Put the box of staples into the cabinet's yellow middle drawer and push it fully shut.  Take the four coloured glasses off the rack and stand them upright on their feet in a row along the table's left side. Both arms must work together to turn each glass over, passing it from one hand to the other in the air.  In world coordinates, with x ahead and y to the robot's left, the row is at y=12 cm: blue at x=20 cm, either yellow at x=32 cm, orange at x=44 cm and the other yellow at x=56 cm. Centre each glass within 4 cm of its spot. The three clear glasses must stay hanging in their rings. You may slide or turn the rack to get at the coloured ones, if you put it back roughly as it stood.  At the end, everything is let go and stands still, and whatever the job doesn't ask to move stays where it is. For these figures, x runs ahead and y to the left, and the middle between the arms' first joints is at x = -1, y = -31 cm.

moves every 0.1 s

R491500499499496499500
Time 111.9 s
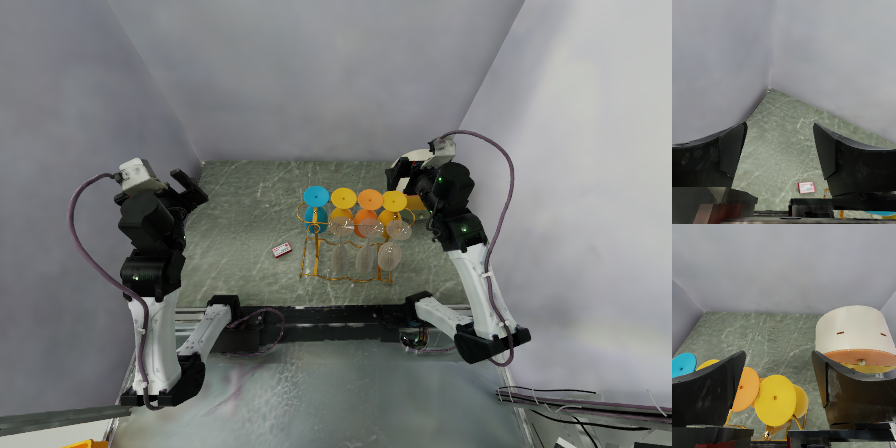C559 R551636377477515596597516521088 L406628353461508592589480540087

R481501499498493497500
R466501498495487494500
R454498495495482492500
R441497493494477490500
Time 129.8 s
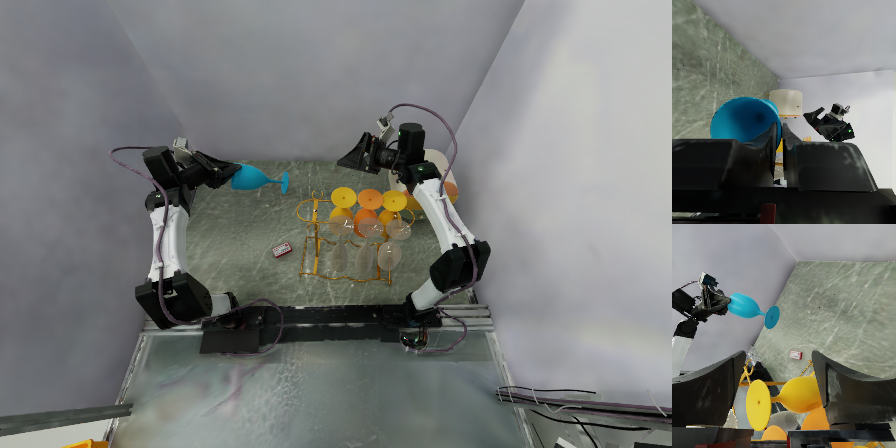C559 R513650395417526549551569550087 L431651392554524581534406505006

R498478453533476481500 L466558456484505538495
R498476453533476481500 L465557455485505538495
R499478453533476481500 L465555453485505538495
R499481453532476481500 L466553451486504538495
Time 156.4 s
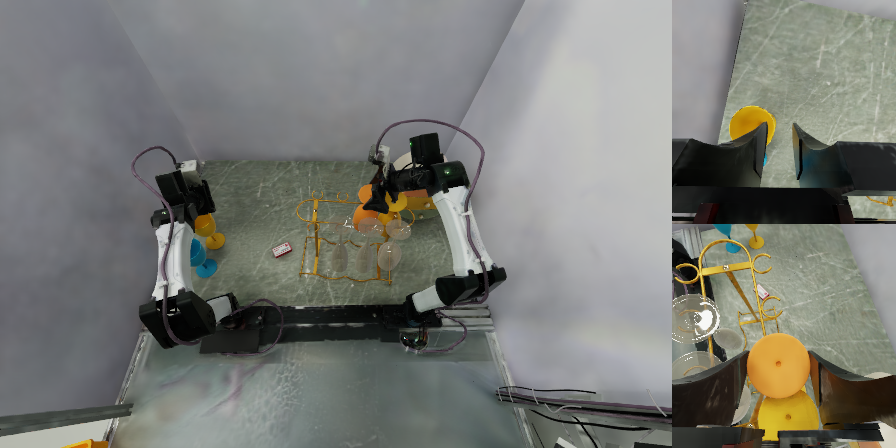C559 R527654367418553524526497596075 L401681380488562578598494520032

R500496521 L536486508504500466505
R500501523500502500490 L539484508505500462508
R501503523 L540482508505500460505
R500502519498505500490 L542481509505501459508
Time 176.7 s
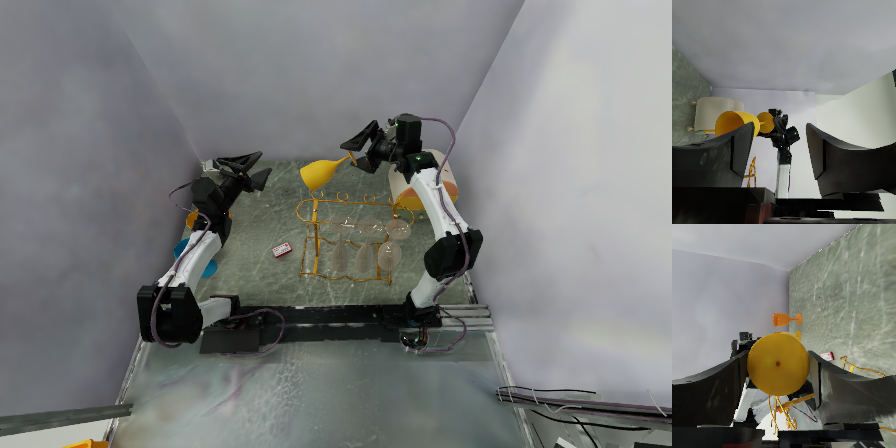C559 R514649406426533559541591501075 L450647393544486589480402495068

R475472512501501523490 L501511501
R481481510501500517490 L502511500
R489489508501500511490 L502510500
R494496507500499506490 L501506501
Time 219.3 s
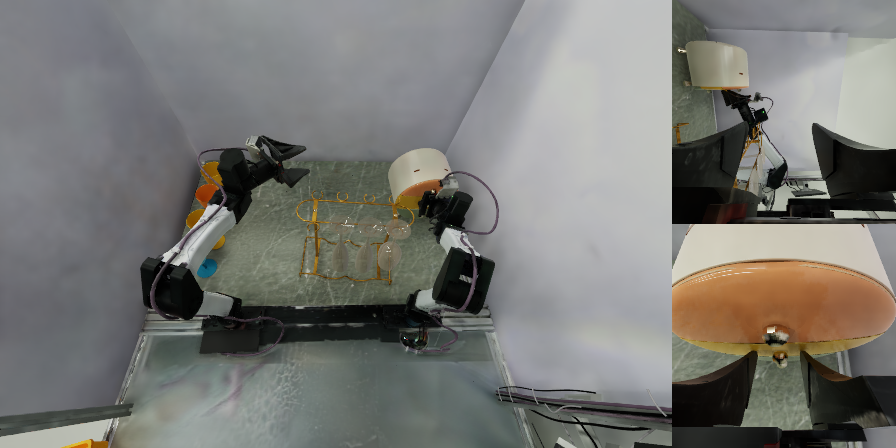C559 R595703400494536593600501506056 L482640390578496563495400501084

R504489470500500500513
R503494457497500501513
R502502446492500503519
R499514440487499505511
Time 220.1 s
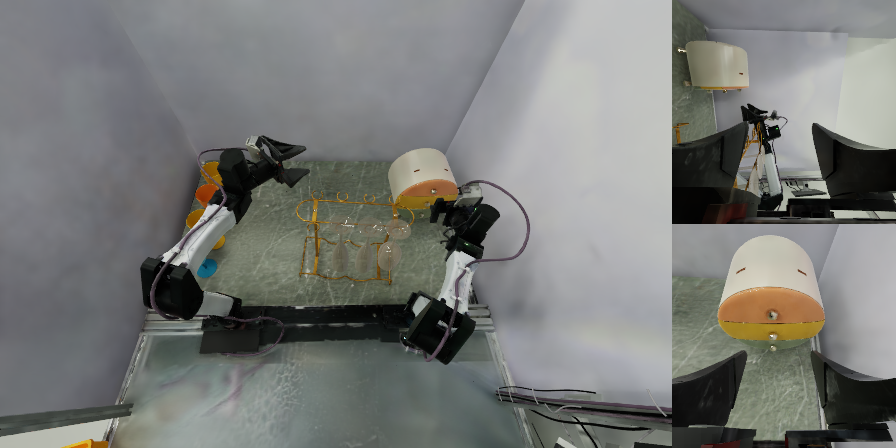C559 R600682380499525597600494503085 L482640390578496563495400501084

R491538479485497509500
R493535485487498509500
R495532488488498508500
R496531490489499508500
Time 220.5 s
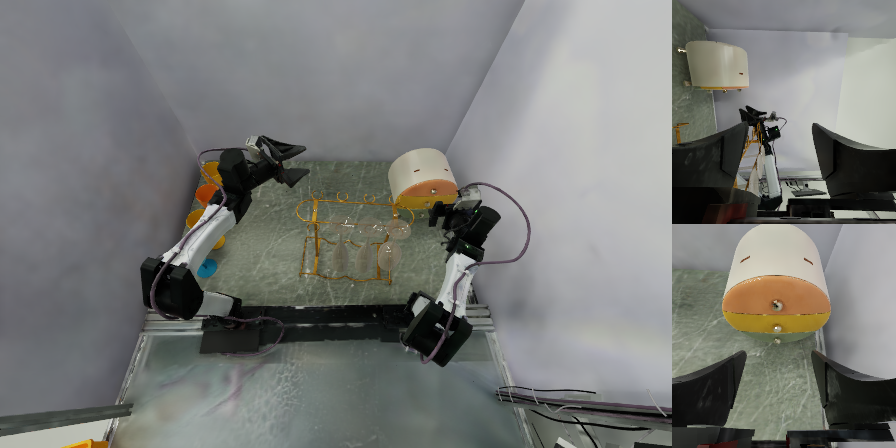C559 R598684378496528596600495505086 L482640390578496563495400501084

R496530491489499507500
R497529492490499507500
R497528492490500507500
R497524493492500506500
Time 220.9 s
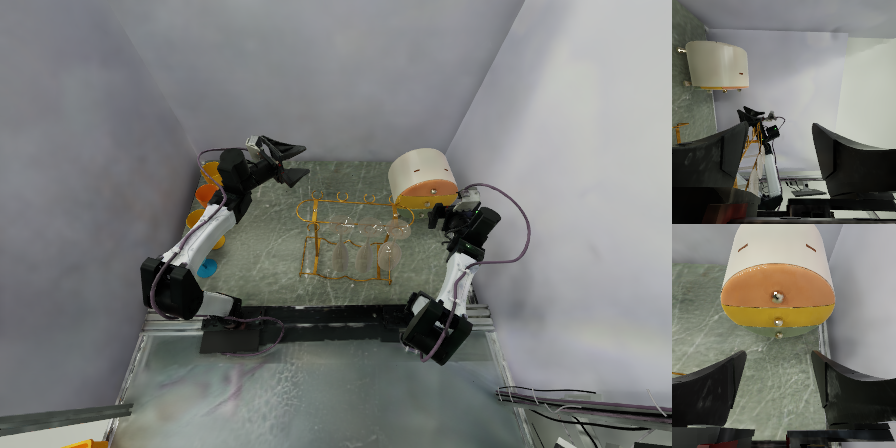C559 R598687377495533594600499506086 L482640390578496563495400501084

R497518495494500504500
R497513497496500503500
R499507499
R500503500
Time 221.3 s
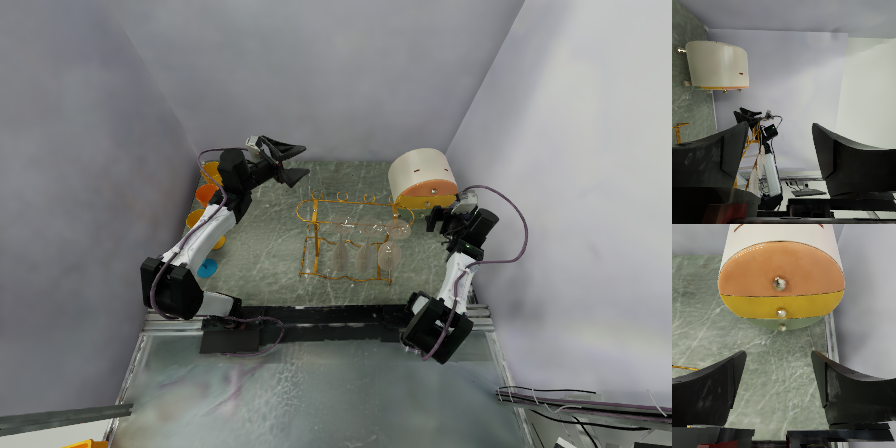C559 R597691375494537593600503506086 L482640390578496563495400501084

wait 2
R500498501
R500497501
R500498501
R501498501
R501498501
R501498500
R501498500
R502498500
R501498500
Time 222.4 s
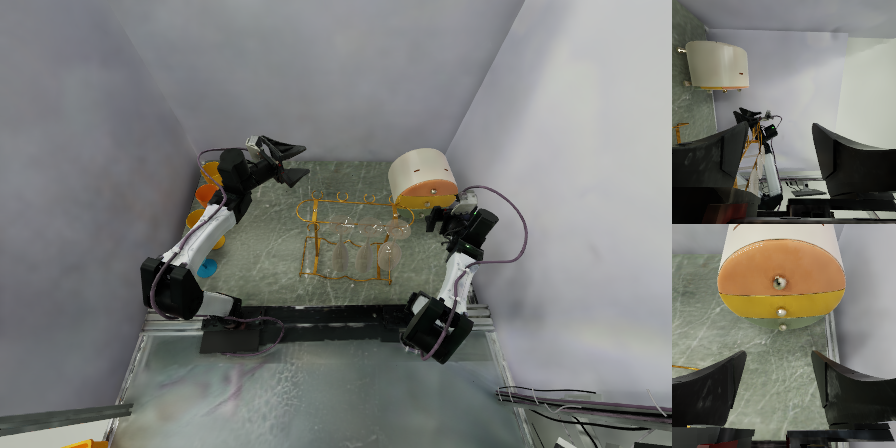C559 R597692375494537593600503506086 L482640390578496563495400501084

R501498500
hold
hold
hold
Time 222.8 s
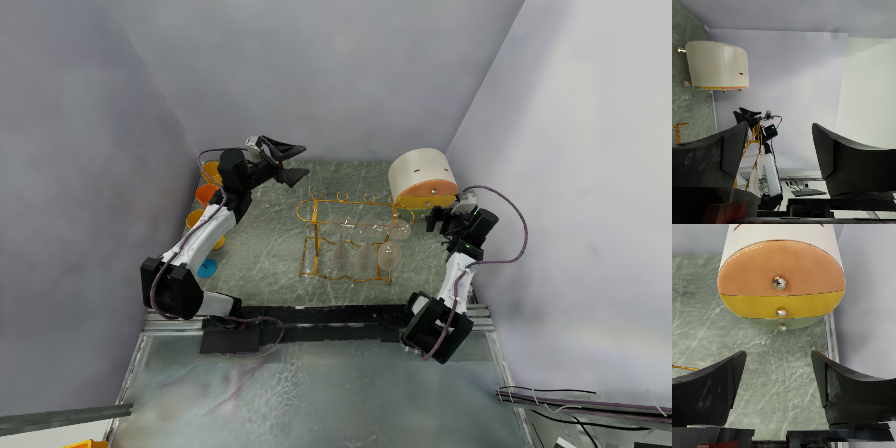C559 R597692375494537593600502506086 L482640390578496563495400501084

hold
hold
hold
hold
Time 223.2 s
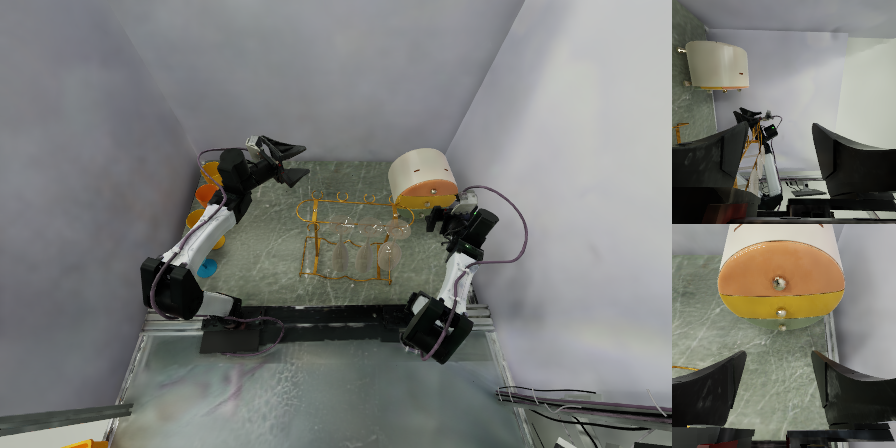C559 R597691375494537593600502506086 L482640390578496563495400501084

done
